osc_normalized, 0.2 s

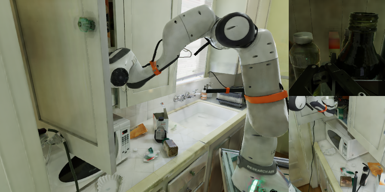R 802 -31 539, 84 -53 -9, -53 -85 -1, 61. Camera 251 682 684, 30 -91 -30, -95 -31 0

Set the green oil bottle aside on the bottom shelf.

[0.034, -0.012, -0.013, 0.000, 0.000, 0.013, 0.48]
